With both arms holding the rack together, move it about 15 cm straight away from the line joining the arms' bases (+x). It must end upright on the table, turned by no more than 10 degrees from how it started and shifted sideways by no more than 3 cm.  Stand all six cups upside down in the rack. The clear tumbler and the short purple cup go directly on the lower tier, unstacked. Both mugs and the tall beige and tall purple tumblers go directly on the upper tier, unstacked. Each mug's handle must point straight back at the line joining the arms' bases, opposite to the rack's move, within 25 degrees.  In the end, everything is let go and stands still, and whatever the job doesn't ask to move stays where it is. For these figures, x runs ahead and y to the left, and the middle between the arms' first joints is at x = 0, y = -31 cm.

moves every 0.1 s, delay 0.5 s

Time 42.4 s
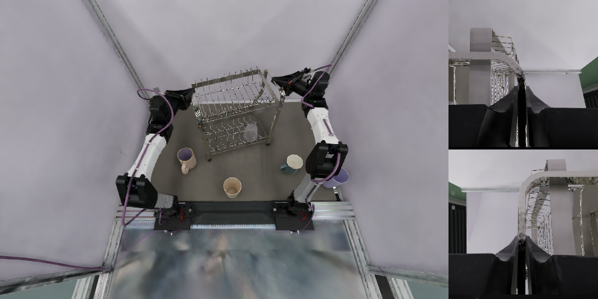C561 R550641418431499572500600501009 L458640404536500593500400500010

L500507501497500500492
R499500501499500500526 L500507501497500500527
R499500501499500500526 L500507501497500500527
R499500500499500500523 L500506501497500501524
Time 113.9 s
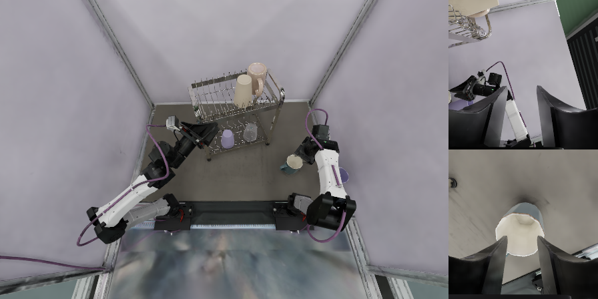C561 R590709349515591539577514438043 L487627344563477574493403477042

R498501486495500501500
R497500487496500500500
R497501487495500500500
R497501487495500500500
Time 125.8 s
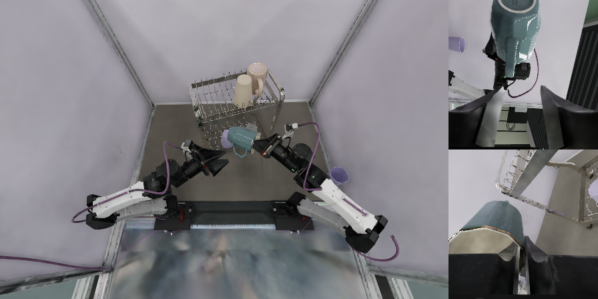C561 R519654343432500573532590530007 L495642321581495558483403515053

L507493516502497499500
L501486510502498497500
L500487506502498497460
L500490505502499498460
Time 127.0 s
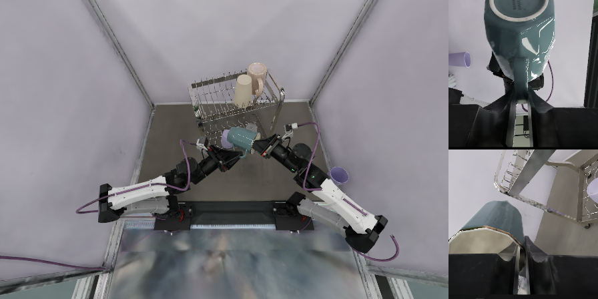C561 R519655343432501573533590530007 L509647327579492560488401502015

R499499499500499501535 L500504502
R500500499500500500530 L500503502
R500507501499500497500 L498496500
R500507500499500497500 L498496500
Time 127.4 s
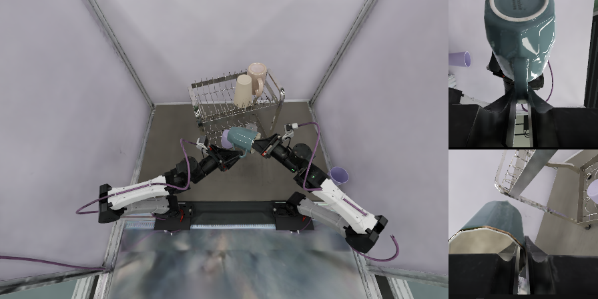C561 R519655343432500573533590530007 L509647327580492560489401502015

R501507501499500497500 L498496500
R500506500 L498496500
R503515491496496495500 L498496500
R505523483493493492500 L498496500
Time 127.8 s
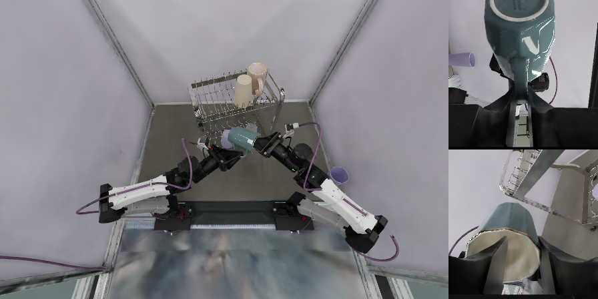C561 R519653343432498573529591530041 L510649328580495560492400502015

R518528478492494490500 L492502503504497506490
R529531476492497488500 L486506507506494512490
R525529482493498489500 L485505508506493512490
R523532490491501484500 L481499513509491515490
R521537499487502480500 L479490515511490516490
R525552508482505474500 L477470515514491516490
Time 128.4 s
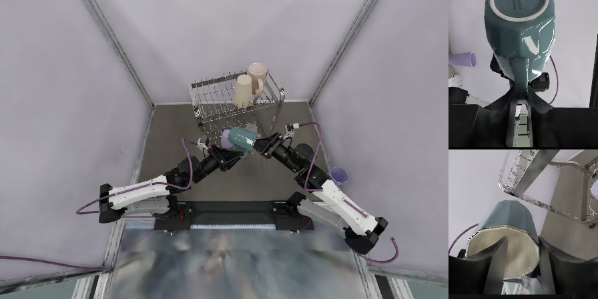C561 R520654341430500572530591530041 L510650328580496560493400502015

R529560511479507471500 L475454516517491515490
R530567509476505470500 L475444519518492515490
R532569507475504471500 L478446522517492517490
R524560502479502477500 L486463517512494514490
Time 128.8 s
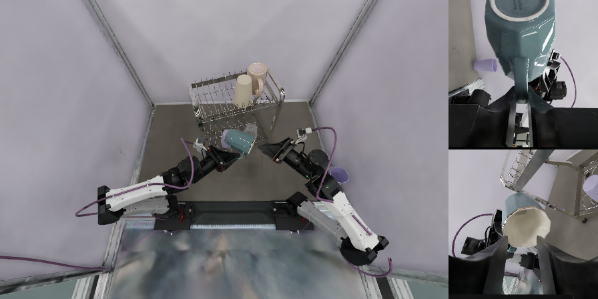C561 R530653336431501572533589531041 L506657330576508564512401498015

R524557497480501479500 L490470517511495515490
R526553493480501480500 L490472518510495516490
R527546494482502482500 L490469519509495514490
R531546495481503482500 L489459523511495512490
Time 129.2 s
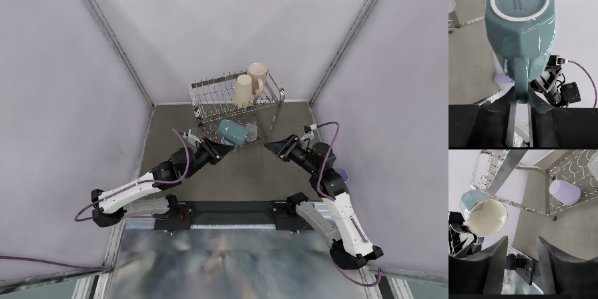C561 R539659341442520578553583518041 L499646335569511572530406486015

R531548493481502482500 L487457524512495511490
R532546492481502482500 L488459526511495511490
R536545490480502482500 L489463530511494512490
R537544488480502483500 L490469533510495513490
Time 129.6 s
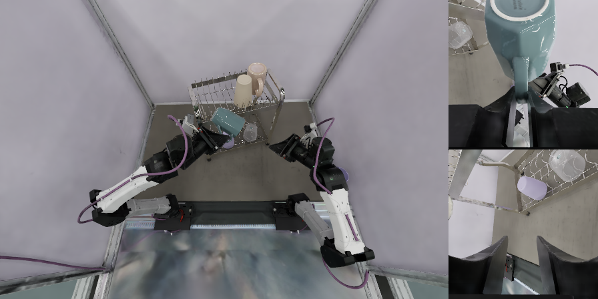C561 R547669344452538579568573506041 L496639342562517577548415480015

R538542486480502484500 L490473534509495512490
R538542484480502485500 L490477536509495512490
R539540482479501485500 L491479535509495512490
R539538481480502485500 L493479535510496511490
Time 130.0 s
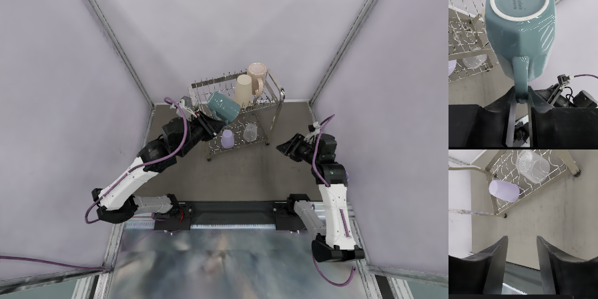C561 R557676346464552578578562495041 L492629350553518583562425477015

R541537480479502485500 L493480536510495510490
R542536478479503486500 L493481537510495509490
R544535477478504486500 L493481537510494509490
R531530478481502490500 L496480527509496505490
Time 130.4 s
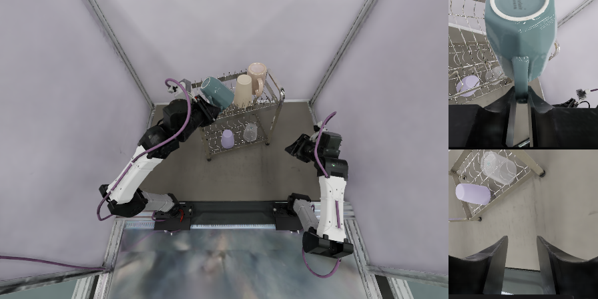C561 R570682347479563574585549483041 L488625363542521588576438479015

R530529477480501491500 L497481526510495505490
R532528475480502491500 L496483527510494506490
R540529473479504489500 L495482533512491507490
R530526475481503492500 L495480529511492504490
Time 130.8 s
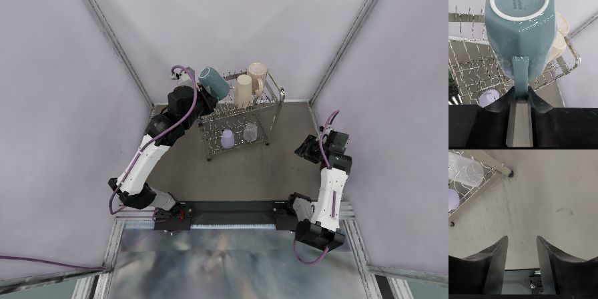C561 R584688346493573568590534473041 L485624375532523592586452482015

R530525474480503492500 L500483528511493504490
R533524474480503492500 L505483526511494504490
R540524472479505490500 L509483527512493504490
R532521475482504492500 L508480523512494501490
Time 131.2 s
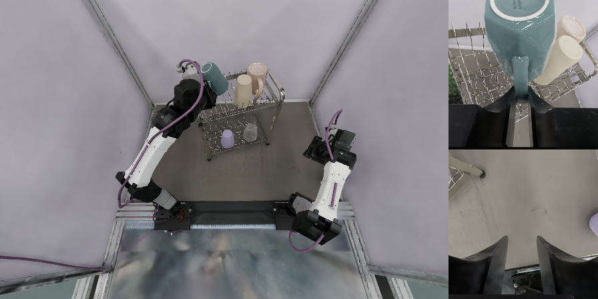C561 R595692345504579561592521466041 L484626383526524593592464484015

R529521476482503494500 L514484518511496500490
R526520477483503495500 L517485512510498499490
R526521476483503496500 L520484508509499497490
R522520477484503497500 L522485506508500496490
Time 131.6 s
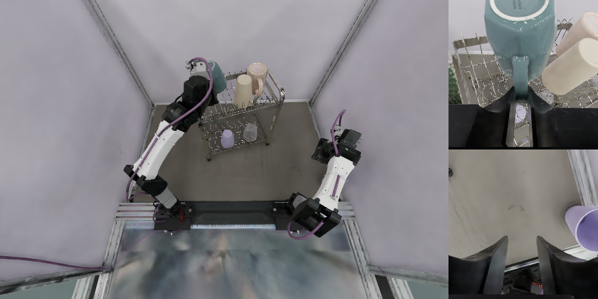C561 R606697342514584552591509460041 L484631391518526595597478488015

R517517479486502498500 L520485506508500495490
R511517479487502500500 L514480505508500494490
R507517480487502501500 L509475503509499492490
R504517480488502502500 L507472502509499491490
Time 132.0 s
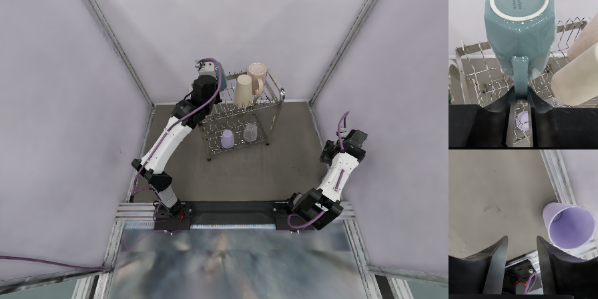C561 R617700339524587542590497456041 L486635396512527596599488491015

R502518480488502503500 L506471501510499490490
R502518479488502504500 L507471501510499490490
R501520479488503505500 L507472501509500490490
R499519480488502505500 L506474500508500491490
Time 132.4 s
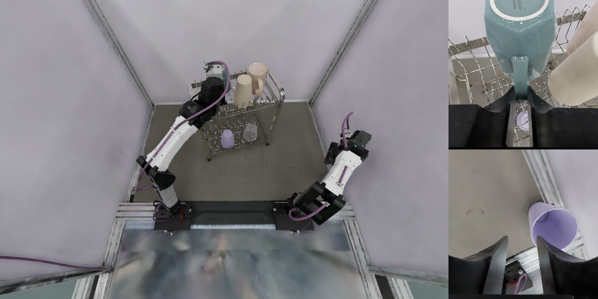C561 R623702337529589537588491453041 L490639398512529595599493490015

R496517481489502505500 L504478500507500492490
R494515482490501505500 L502482500505500494490
R493514482490501505500 L501489500503500496490
R492514482490501505500 L500494499
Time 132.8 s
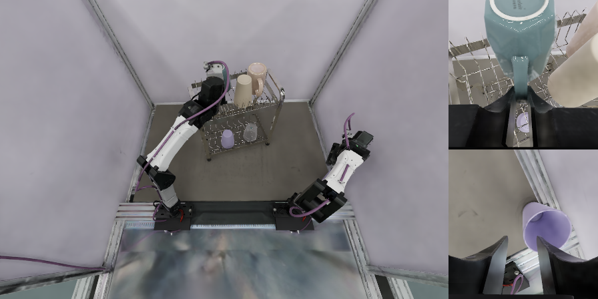C561 R626703336531589534587488452041 L490638398511527595599492490015

R492514483490500505500 L499498499
R491513484491500505500
R491512485492500505500 L499501499
R491509488494500504500 L500501498
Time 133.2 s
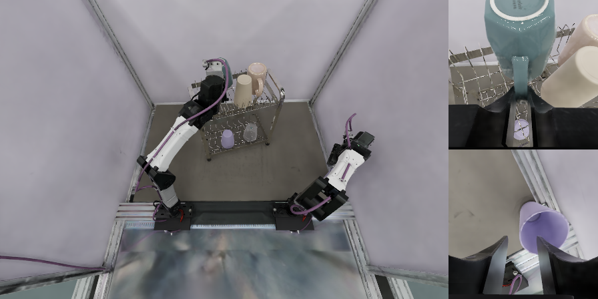C561 R628705335531590532586488451041 L492633398513521597599487490015

R493507491496500503500 L499501499
R495504496 L499501499
R498502499
hold
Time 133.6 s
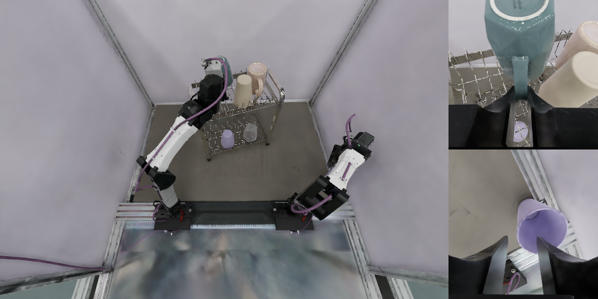C561 R628706334530591528587486452041 L492632399513519597598486490015

hold
R501499502
R501499502 L500502499
R500499502
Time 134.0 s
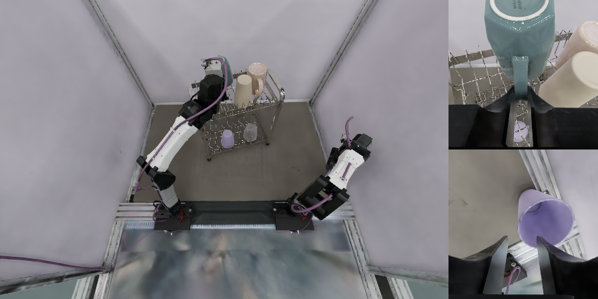C561 R626708331527593524587487452041 L492632399513519597598486490015

R500499502
hold
R501499502
R501499501
hold
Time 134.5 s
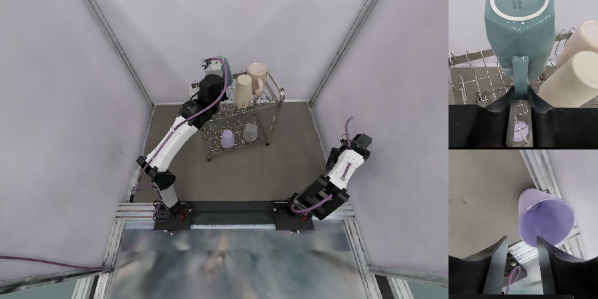C561 R626708330527593523587487452041 L492632398513520597598486490015

R501499502
R501499502
R501499502
R501499501
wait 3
R505508504502500498500 L499515498496499506490
R511516508504500496500 L498530496492499512490
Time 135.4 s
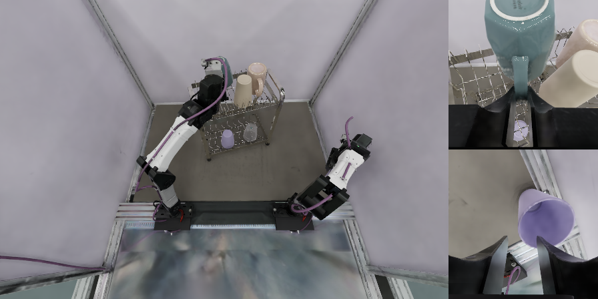C561 R626708331527593524587487452041 L492632398513520597598486490015

R512518509504500496500 L498534496491499513490
R507524504502500498500 L500539499490499515490
R501529499499500501500 L502540504489498515490
R498525497 L502534505491498512490
R499517497 L506531510493497510490
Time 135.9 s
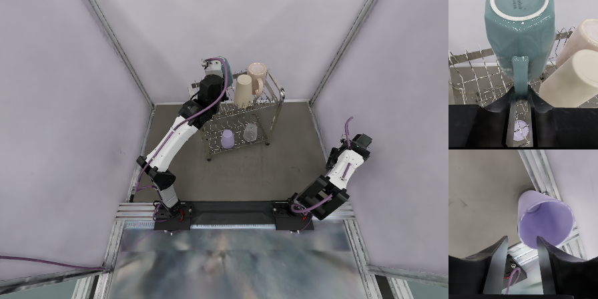C561 R626708331528593524587487452041 L492632398513520597598486490015

R502507501 L509526514496497508490
R503505501 L507525512497497506490
R501504500 L503526509498497506490
R501503500499500501460 L500525506498497506490
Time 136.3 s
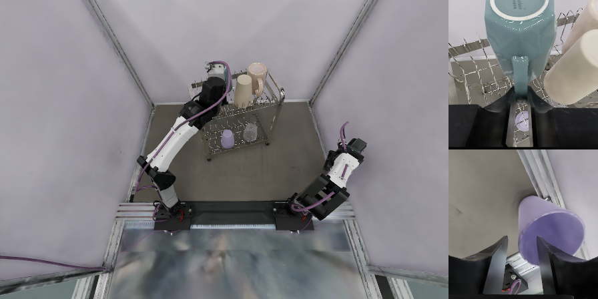C561 R626717331528593525587486452041 L491638396512528595599494489015

R501503499499500501460 L499526505497497506490
R501503499499500501472 L498516503499497505490
R501503499499500501495 L497509502500497503490
R501502499499500501495 L497509502500497503528
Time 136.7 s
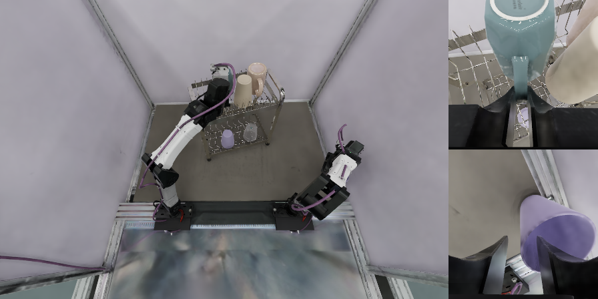C561 R626720331528593525587486452041 L493643398511533594599497489015

R501501500499500500495 L497509502500497504528
L496510501499497504525
L499518501497499505500
L499526501494499507500
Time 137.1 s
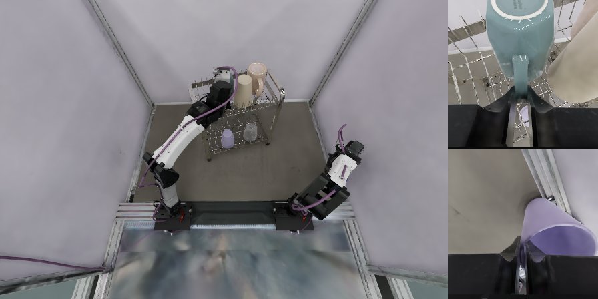C561 R626720331528593525587487452005 L494648399510535593599500489015

L500527501494499508500
L499522500494499507500
R495490503503503504495 L500519500495499506500
R489481507505506507495 L500517501496500505500
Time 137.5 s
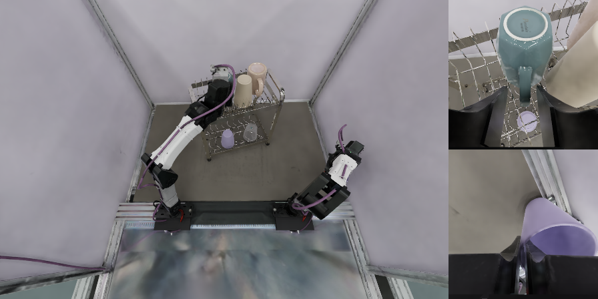C561 R626721331528593524587487452005 L493643399510530595599497490042

R478476514510506509495 L499515497496499505500
R467473521515505509495 L497515493495498505500
R458475525518504509495 L495516488494498505500
R463479521515502507495 L495516488494499505500
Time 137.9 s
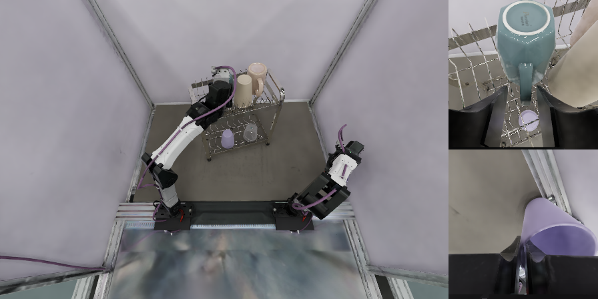C561 R626721331528593524587487452005 L493646399509531595600499491042

R463481520515502508495 L495514481493500505500
R461485519514502510495 L495511474493501506500
R454485523516501511495 L495509468493502506500
R461487518513501509495 L495508470493503506500
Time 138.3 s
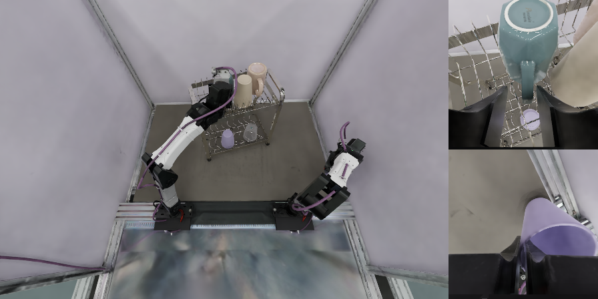C561 R623716334524593530585495448005 L492646398506531595600500493042

R461486518514502510495 L498498473496502501500
R462486520515502510495 L497487477499500495500
R456485523517500512495 L499481473500500492500
R465485520515500509495 L499482475500500492500
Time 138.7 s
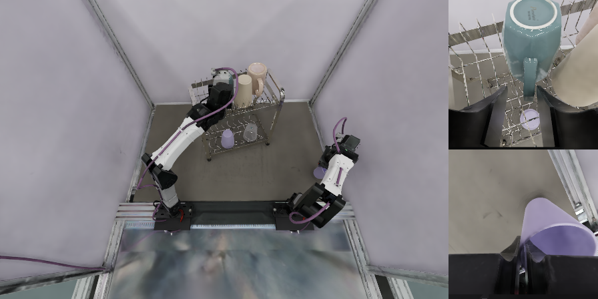C561 R613711341520588542585506448005 L492646396503532595600501496042

R464483520515500510495 L501479475501501488509
R462483520514500511495 L504472476504501483509
R454482520515498513495 L508466472505502479507
R464484516513499511495 L509469476504503481500
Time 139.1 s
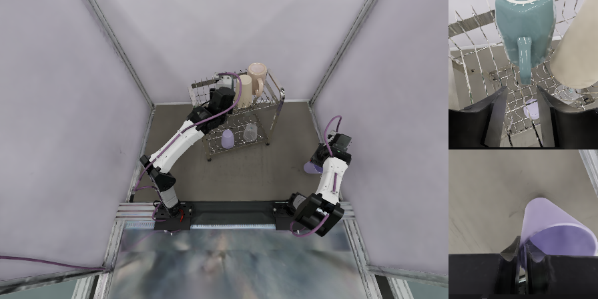C561 R602709346513585552585518450005 L493647391504534594600505494042

R464480515514499512495 L510470478504504479509
R463478515514499513495 L512473479504505477508
R454475515515497515495 L512471477504506475506
R463477513513498513495 L509473480503505478500
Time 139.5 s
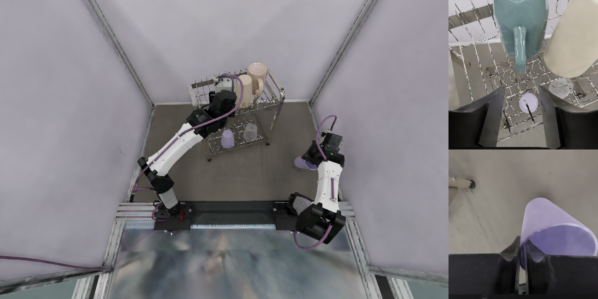C561 R594706350507580560584528453005 L494646386506535594600502493049

R464475511513498513495 L507473482503506477509
R464472510513498514495 L505474484503505476509
R456469509514496515495 L504475482502506475506
R466473507512497513495 L504473485503505477500
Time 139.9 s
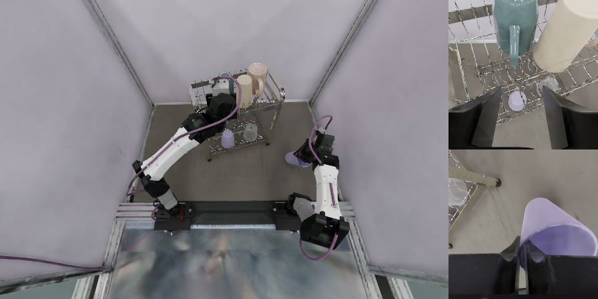C561 R581703354496573568582541460005 L496641379512531594599488492058

R468470505511498513495 L503471485503505476509
R469467503511498514495 L502474485502505476509
R461461501513497516495 L502477483501506475507
R470465501512498513495 L502477486501505479500
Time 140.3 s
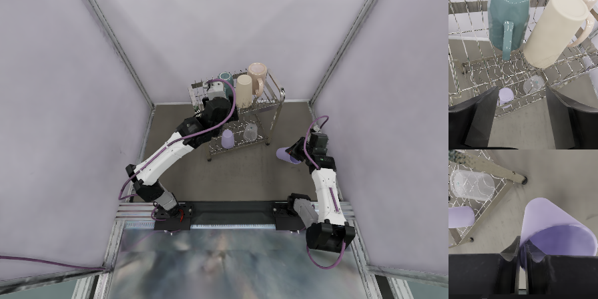C561 R572699356488567573579551466005 L497638375517529594597477489067

R473460500513499514495 L501476485501505478508
R475458498513499514495 L501476485501505476508
R470452496514498516495 L501479482500506475506
R475458497512498514495 L501479485501505478500
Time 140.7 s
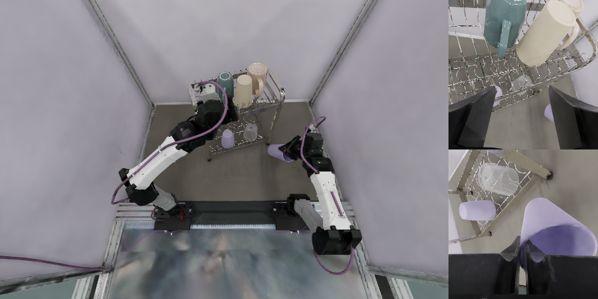C561 R561693356476559577573563474005 L496636371524525594591461488075

R479452497513499515495 L501476484501505478509
R480446498514499516495 L501477483501505477509
R476438495516498517495 L500480481500506476507
R480443496515498515495 L500480484500506479500
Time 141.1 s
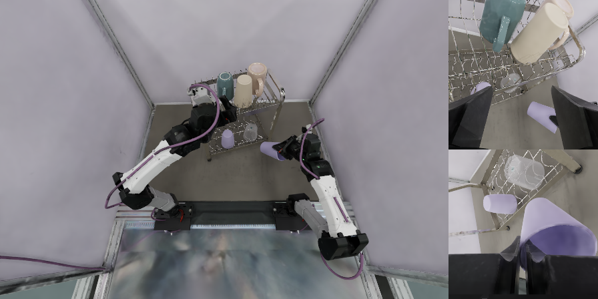C561 R552686355467551579567572482005 L495635368528523593585449487083

R482440496516499516495 L499477484501506478500
R482438496515499518495 L499477483501506477500
R478433493515497520495 L498480481500506476500
R483439494514498517495 L499479484500506480500
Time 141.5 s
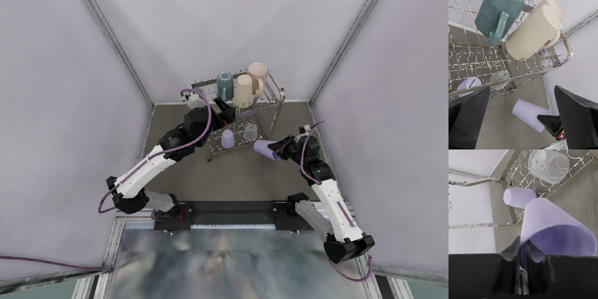C561 R544679352458542581559580489005 L494633364532520592577437487092

R486436495515499518495 L499476483500506479500
R487434495515499519495 L498478482500506479500
R485429494515498521495 L497482480500507478500
R489437495514498518495 L498482483500506481500
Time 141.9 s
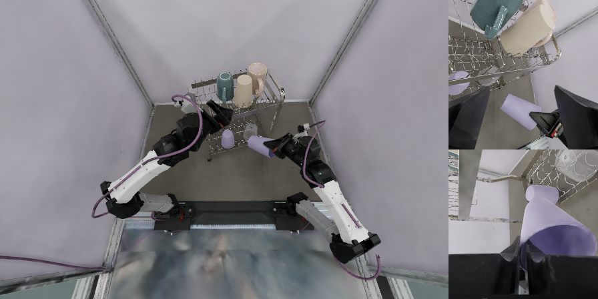C561 R538670351451531581550586497005 L492633360536517592567427487092

R489436495514498519495 L498480483501506481500
R488436494514497520495 L498480483501507481500
R485431491514496522495 L498484481500507481500
R482426493515495524495 L496485482501507483500
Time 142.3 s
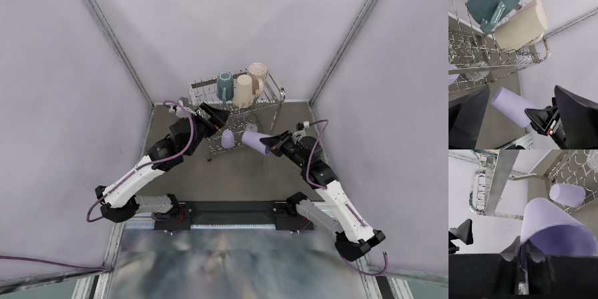C561 R532659349445519581540592505005 L490631356540514591556418488092

R483424495515496525495 L496484483501506484500
R484427497514496525495 L497486485502506487500
R491438496512498521495 L500487488501505489500
R491448495510497519495 L503487492502505491500
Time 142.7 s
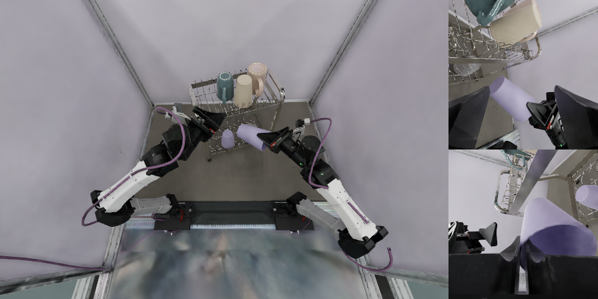C561 R528649348441507580528595513005 L488631353543510590546412488092

R490455493508496517495 L504486494502505493500
R488459493507495516495 L504487495502504494500
R489461492507496515495 L503487495502504494500
R491464493506497514495 L503487495502504494500
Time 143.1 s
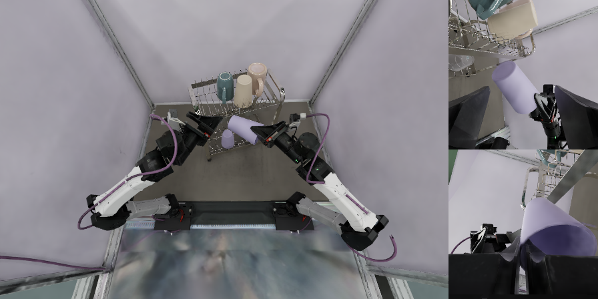C561 R521638349437494577515597520005 L486631349545507589538408488092

R495464492507497513495 L502488496501504494500
R498464491506498513495 L501490497501502496500
R499463491507498513495 L500493498
R498465491506497512495 L499495499
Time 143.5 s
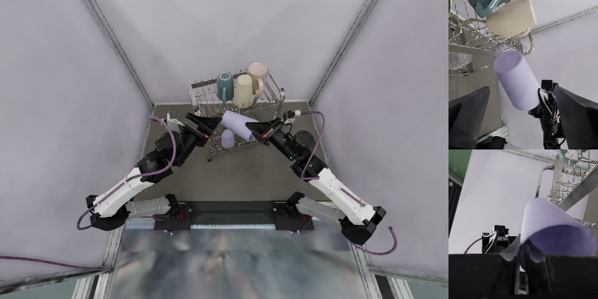C561 R515633350435486574505597523005 L486631348546506588536407487092

R497467492506497512495 L498496500
R501468491505498511495 L498496500
R503467489506498510495 L498497500
R506467489506499510495 L498497500
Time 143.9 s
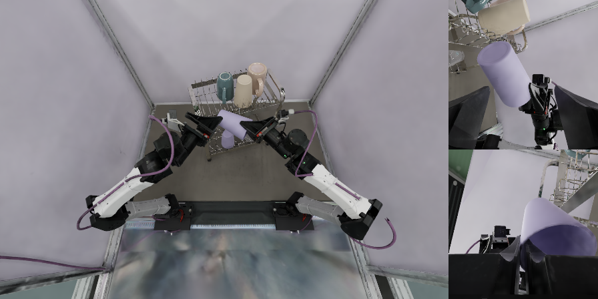C561 R510633351433484573501597523005 L487629347550503587532406486092

R507468490506499509495 L499496500
R507468490505499509495 L499497500
R506469490505499509495 L499497500
R506471491505499508495
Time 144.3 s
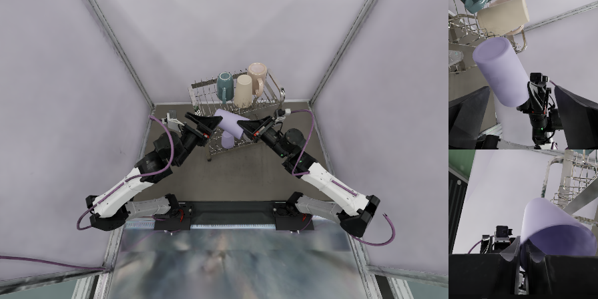C561 R508632352433482572499597523005 L487628347550503587531406486092

R505479493504499506495
R505489496502500503495
R502497498
R500502500
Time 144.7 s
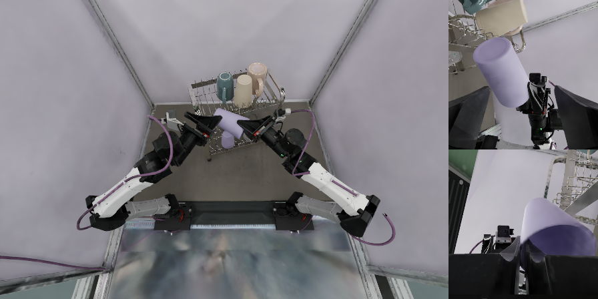C561 R508630351433480571497597524005 L487627347550502587530406485092

R499504501
R498504501
R498504501
R498504501
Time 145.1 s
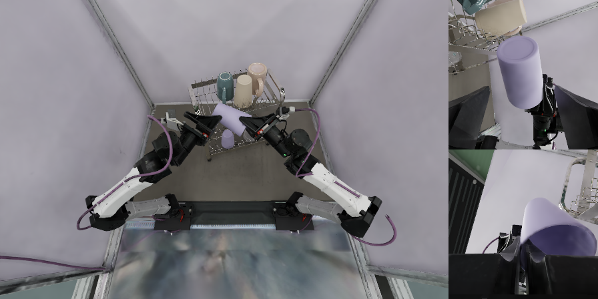C561 R509623349434472570490595528005 L487627347550502587530406485092

R499504501
R499504502
R499504501
R499504501
R499504501
R499503501
R499503501
R499502501
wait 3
